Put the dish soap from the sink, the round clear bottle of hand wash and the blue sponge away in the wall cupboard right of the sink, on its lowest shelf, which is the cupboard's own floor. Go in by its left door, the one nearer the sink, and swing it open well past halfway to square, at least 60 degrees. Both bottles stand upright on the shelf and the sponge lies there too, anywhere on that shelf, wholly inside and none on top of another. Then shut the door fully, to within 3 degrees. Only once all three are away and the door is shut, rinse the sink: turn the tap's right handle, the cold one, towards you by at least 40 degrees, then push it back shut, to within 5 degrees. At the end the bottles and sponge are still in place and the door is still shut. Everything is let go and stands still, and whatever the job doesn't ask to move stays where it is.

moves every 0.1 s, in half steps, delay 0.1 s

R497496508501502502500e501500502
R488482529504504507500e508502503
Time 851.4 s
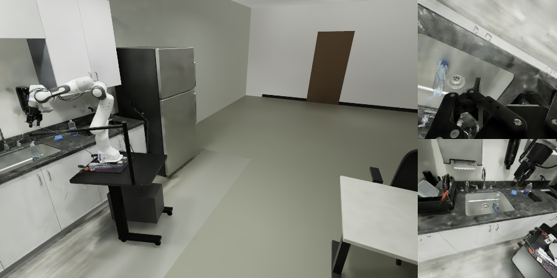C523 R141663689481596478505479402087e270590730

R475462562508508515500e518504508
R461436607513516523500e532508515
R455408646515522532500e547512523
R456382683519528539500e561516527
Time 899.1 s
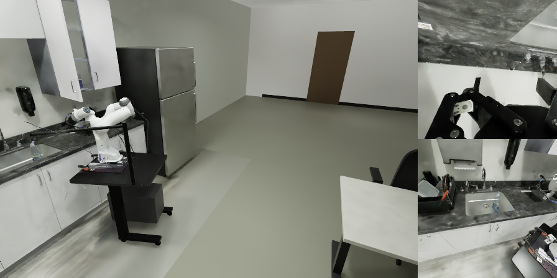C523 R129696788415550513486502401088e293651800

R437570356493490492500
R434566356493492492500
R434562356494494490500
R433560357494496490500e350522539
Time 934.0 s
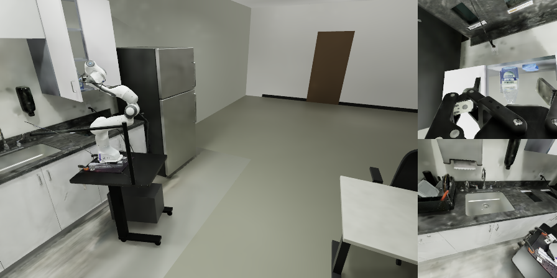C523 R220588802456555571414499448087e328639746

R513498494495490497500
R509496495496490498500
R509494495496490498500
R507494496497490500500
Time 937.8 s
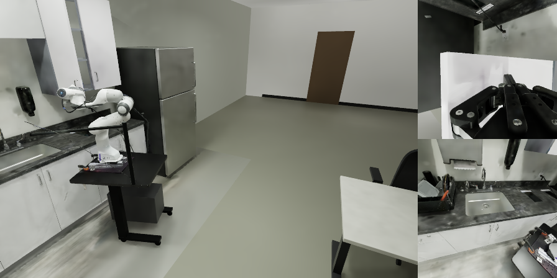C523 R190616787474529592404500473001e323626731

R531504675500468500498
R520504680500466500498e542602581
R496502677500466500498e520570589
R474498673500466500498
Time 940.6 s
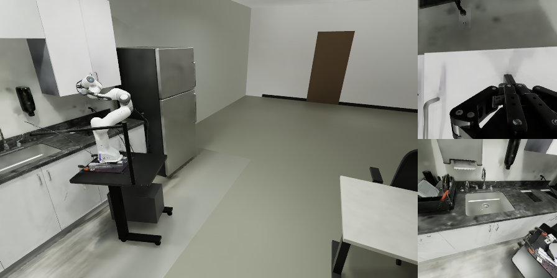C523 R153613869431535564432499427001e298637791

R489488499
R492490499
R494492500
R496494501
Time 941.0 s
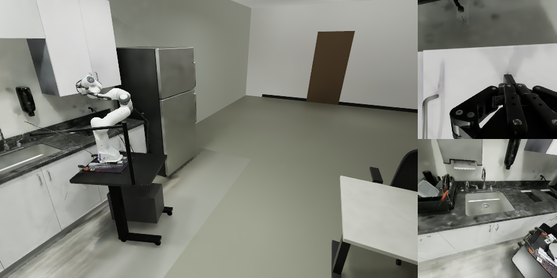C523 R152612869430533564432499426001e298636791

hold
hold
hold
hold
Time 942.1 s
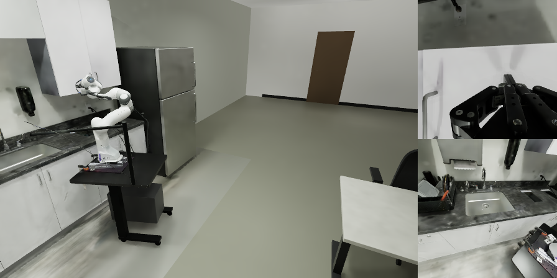C523 R155612863429533562434499425004e302636788

R515590393493492501511
R474608395493486504500
R441620397492482507512e507564529
R423628403491482508512e490568546
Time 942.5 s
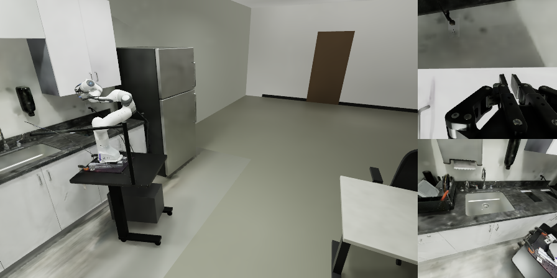C523 R153623851428536559436498423017e306637785

R407626403489480509519
R400620404491478511510
R395612406491480511517
R394606407488480511509
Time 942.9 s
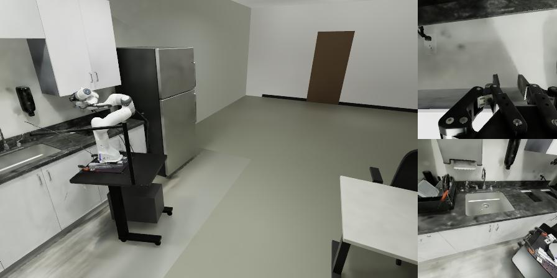C523 R136646837421538549445493417037e299643793

R391600410488482511513
R388596412487482509505
R382590417488484508508
R376586423488484508500e390556560
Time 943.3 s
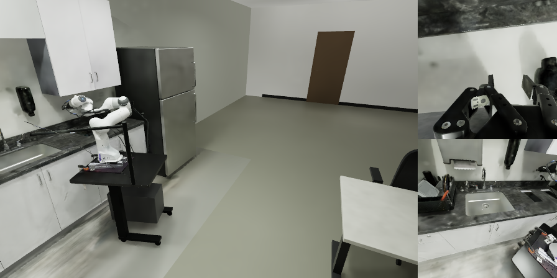C523 R119664823417540538454488412051e286648803

R370582425488486508505e379552553
R366580426488486508500
R363576429487488506500
R360574429487488506500
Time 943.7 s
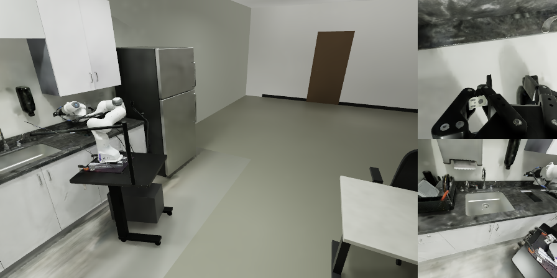C523 R101677813415542531460484410056e270652809

R358572430486488505500e356550518
R356574430486488505500e352548505
R355574433486488505500
R354574434487488503500
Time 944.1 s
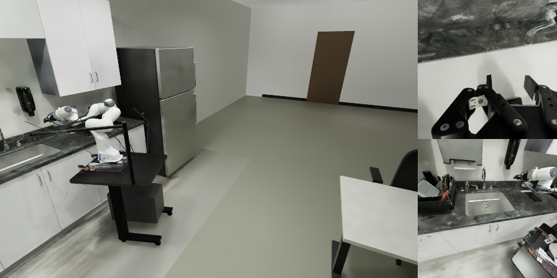C523 R078691800413545521467478408056e245658811

R353576433486488502500e349550471
R353582433486490502500e345552458
R359580437486490502500
R365576440484492500500
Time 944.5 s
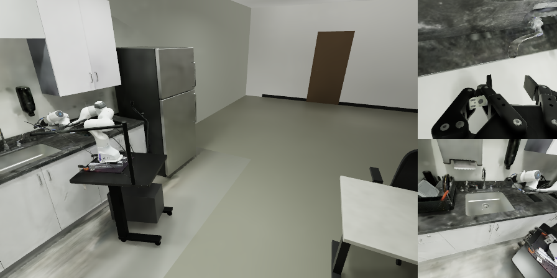C523 R057703789412546513473474407056e224663806

R407554462487494501500e405538453
R446536481492496499500e445526471
R479520500
R498510510
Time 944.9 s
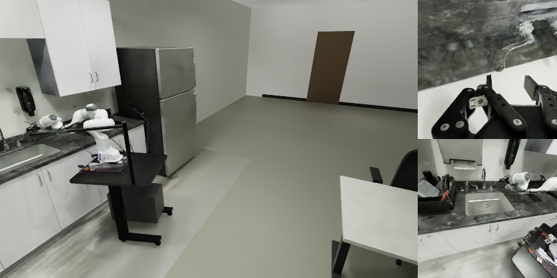C523 R045709783412547509475470408056e211666800

R505510506
R507512499
R507512496
R506508495
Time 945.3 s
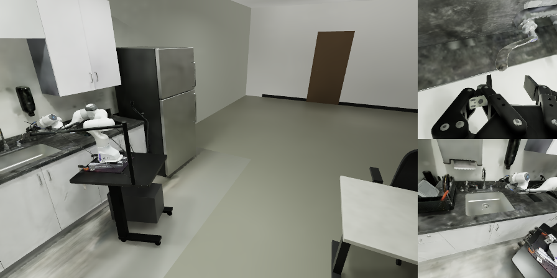C523 R045709785412547509475470408056e210667800

R506506495
R505502496
R505500496
R503496497
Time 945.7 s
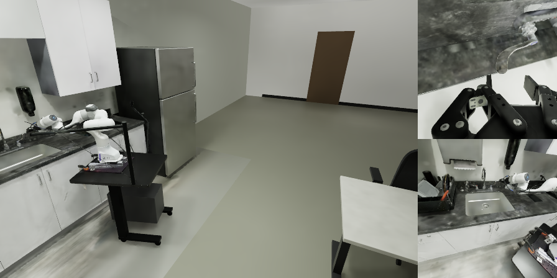C523 R045710784412547508475470408056e210667800

R503494497
R503496497
hold
hold
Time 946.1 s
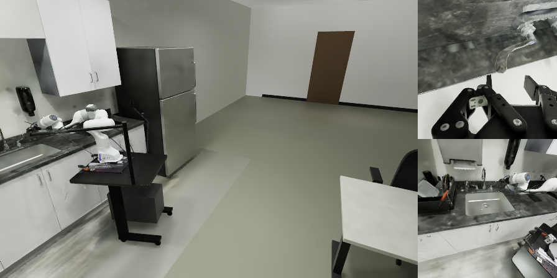C523 R045710784412547508476469408056e211668800

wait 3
R481508503
R464516505
R429532510
R396546512e396530418
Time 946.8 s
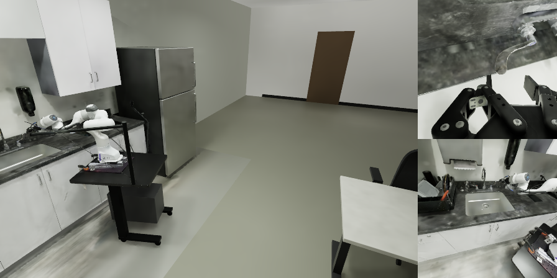C523 R044711785412548508475469408056e208669798

R383552507e380534400
R381548507
R400526508504502507500
R421512513505502509500
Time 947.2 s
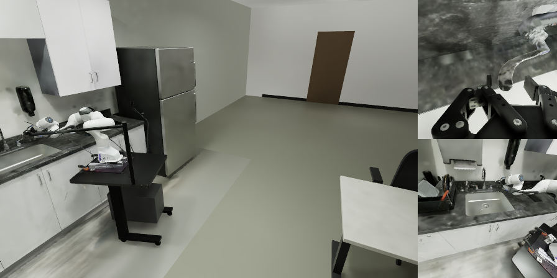C523 R031720784414550507475469409056e197674789

R448500517504502507500e447514437
R465492518504502507500e464502457
R475482517504502507487
R479474513505502509487
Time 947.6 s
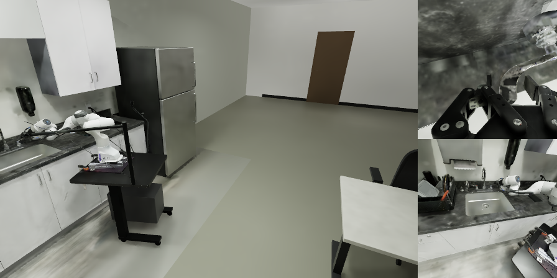C523 R026724785413550507474468409053e191678783

R483472507505500506484
R483476505505500506493e479476476
R486480505504500505487e479474476
R488482508504502502493
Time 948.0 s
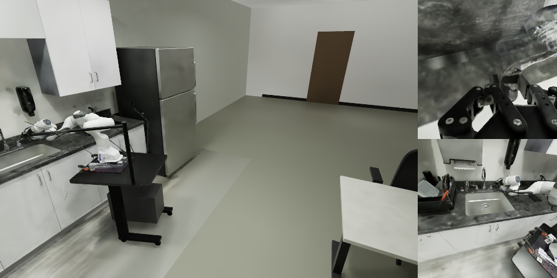C523 R025723785412547506476468408035e189677781

R494482508503504500465
R499486508503504500470
R499486508503502500470
R499486508503502500470
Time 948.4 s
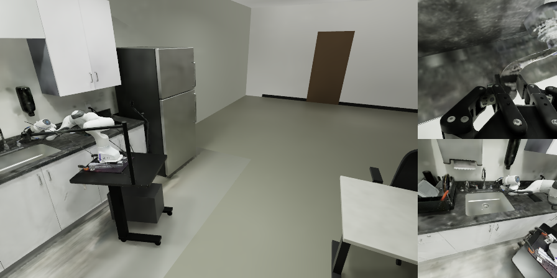C523 R024722785412547507476468408030e188676779

R499486508
R499486508
R499486508
R499486508
R499486508
R505486509503508500490
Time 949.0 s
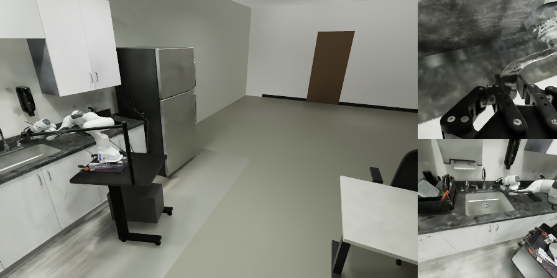C523 R024722785412548507476468408030e188675779

R511486506503514500490
R524486506503526500490
R535486504503534500490
R547488502502540499490e528406532
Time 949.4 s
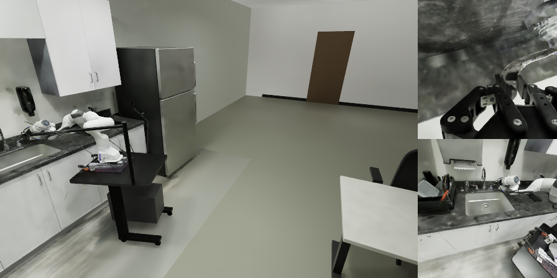C523 R025722786413547517466469411030e188671780

R555488496502542499490e532404530
R561488491502544499490
R564488488502544499490
R566488482502542499490
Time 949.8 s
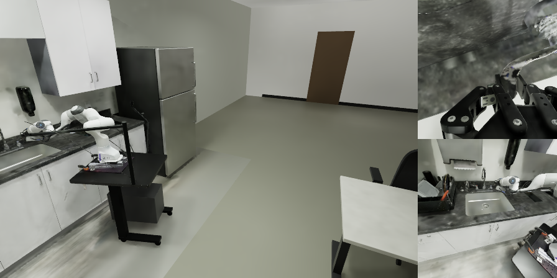C523 R029722785420547536446468422029e189662780

R567488479503542497490
R566488472504542499490
R566488469503540497490
R565490462503540495490
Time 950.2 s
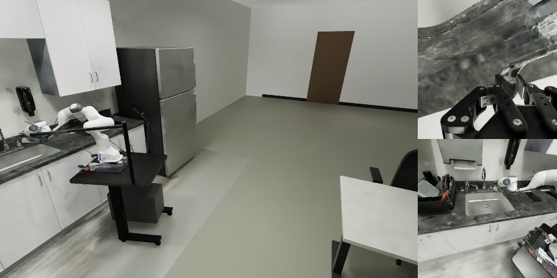C523 R035722784430546554430467437029e188657777

R564490457503540495490
R559490456502538493490
R557490453503534492490
R550490456503526492490
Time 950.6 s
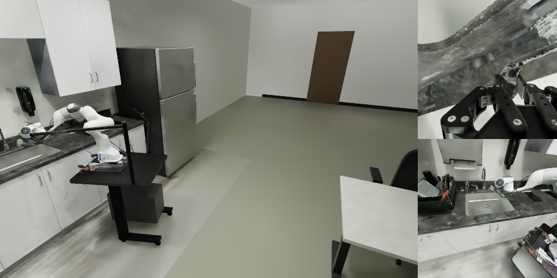C523 R039722781442545568418465454029e185655772

R500500500500500500490
R500500500500500500490
hold
hold
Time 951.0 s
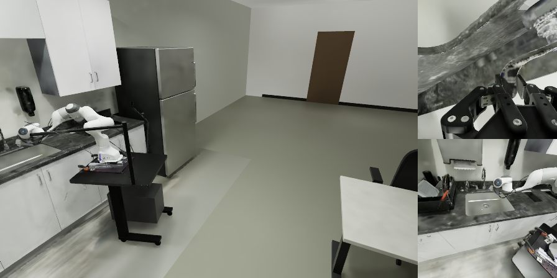C523 R039721781444545569418464456029e184655771

Re502502506
R500500500500498500490e501500502
Re500500500
Re500500500
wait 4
R502500499500494497490
R503498500502488496490
R506498500503474492490
R507496499505462488490
R500496506506452489490
R494496508508448491490
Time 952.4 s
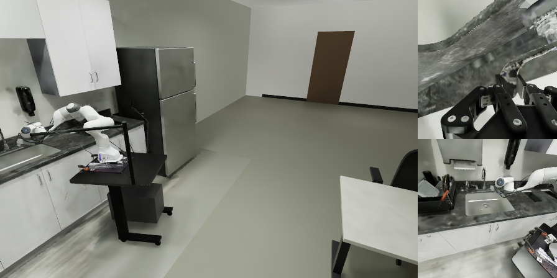C523 R037721783436546561423464447029e187654774

R491496511509446492490
R488496511509446492490
R482496513509448492490
R475498514509448495490
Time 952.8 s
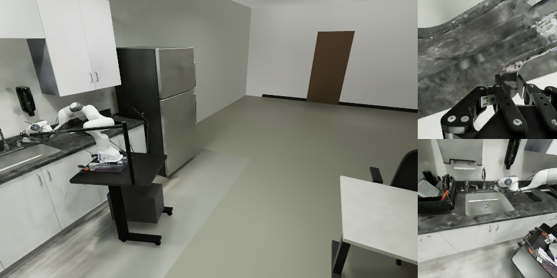C523 R034721784423547543439466428029e190656780

R469498514507450496490
R467500513507454496490
R475500511506466498490
R475500508506472498490
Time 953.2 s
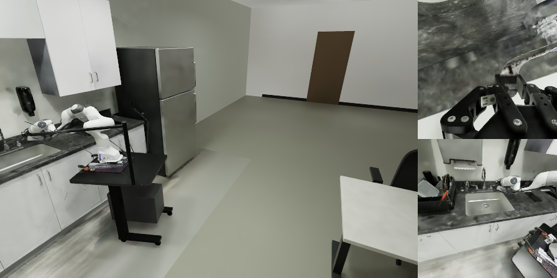C523 R030721786416547526456467416029e190661782

R475500508506474498490
R480500507504480499490
R480500507506482500490
R478500506504482502490
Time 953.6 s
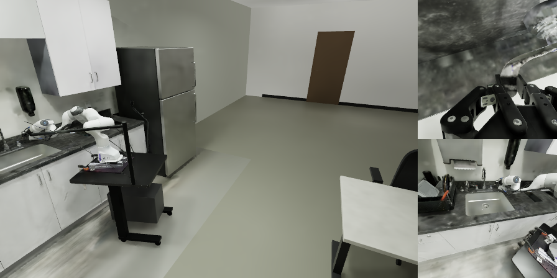C523 R028721786414548518464468413029e189665781

R477500507504480502490
R476500506504480502490
R476500506504482502490
R477500504505484503490
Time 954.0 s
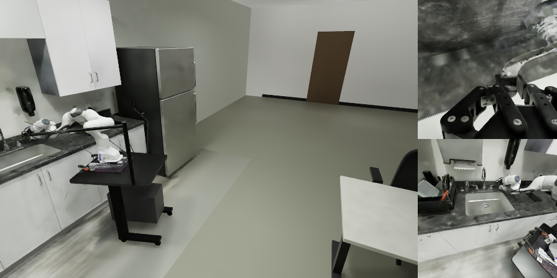C523 R026721786413548510471468410030e188669780

R480500504504488505490
R483500505504492505490
R486500505503496503490e488520484
R488500505e490516485
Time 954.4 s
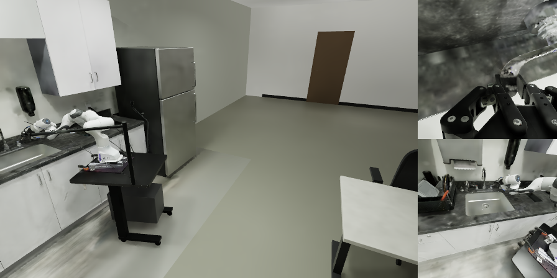C523 R025721786413548507475469408030e188671779

R488500505
R488500505
R490500504
R491500505
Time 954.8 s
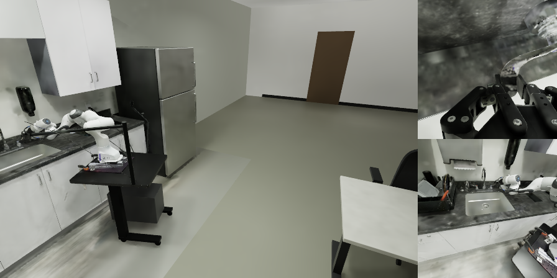C523 R024721786412548507476469408030e187672778

R491500505
R491500505
R493500504
R496500501
R496500501501500502516
R496500501501500502516
R496500501501500502516
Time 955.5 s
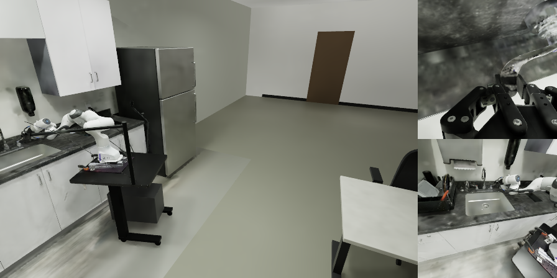C523 R024720787412547508476469408035e187671778

R499510496499498498510
R501530483
R503542479495498497500
R518532478495498497500e504486505
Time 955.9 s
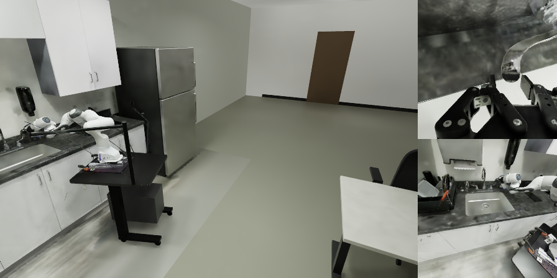C523 R023717788412546509476471407046e187670778

R532514485493500498500
R554484492494502500506
R572456497497504500506
R592436499499502498522
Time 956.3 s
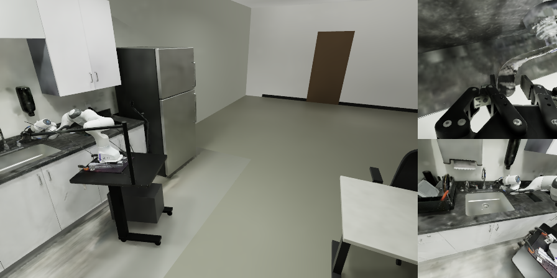C523 R026720785411546507476469408048e188668779

R606426500499502496517
R608430495499502493530
R606436490499502493522
R590454487502504493519
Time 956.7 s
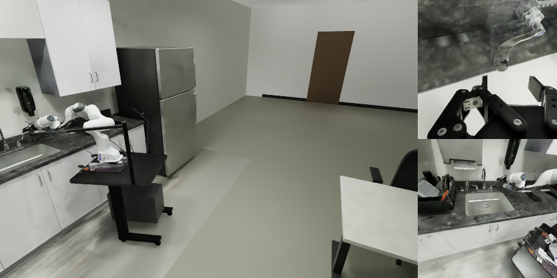C523 R036709786410544506478468408072e196654786

R575468485502504493511
R555482486502504493500
R538492488502504496500
R526496493502506496500
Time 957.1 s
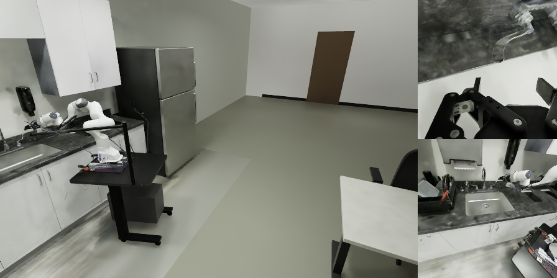C523 R044704785411546506478469408087e203645789

R519496494500506497500
R516494497
R516492500
R513492499
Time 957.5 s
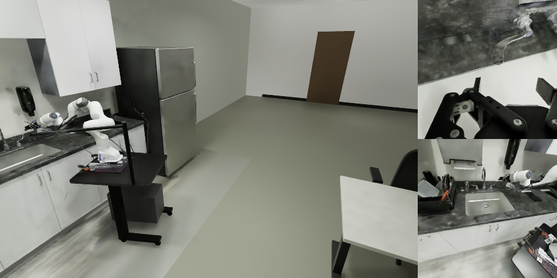C523 R045704784412547507476469408087e204643790

R511494501
R507496499
hold
hold
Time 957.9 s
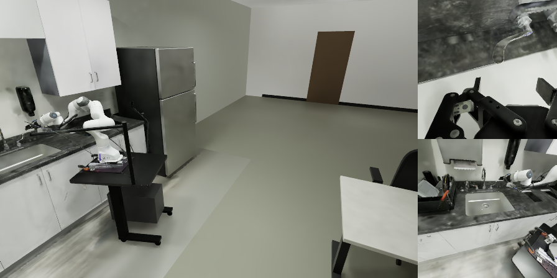C523 R047703784412547508475469408087e205641790

hold
R496502501
R496502501
R496500501
R496500501
R496500501
R496500501
R496500501
R496500501
R496500501
R496500501
R496502501
R496502498
R496502498
R496504498
R497502497
R497502497
R497502497
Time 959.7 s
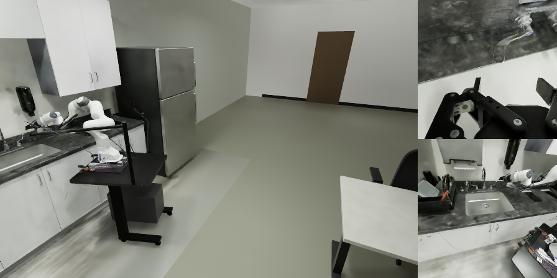C523 R047703784412547509474469408087e205641790

hold
hold
hold
hold
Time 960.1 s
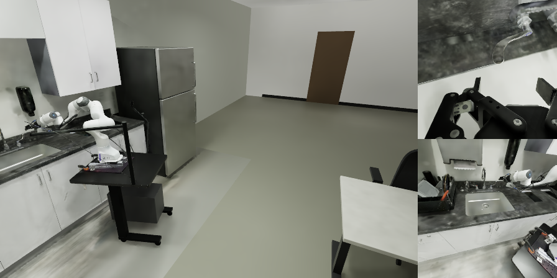C523 R046704784412547508474469408087e205642790

hold
hold
hold
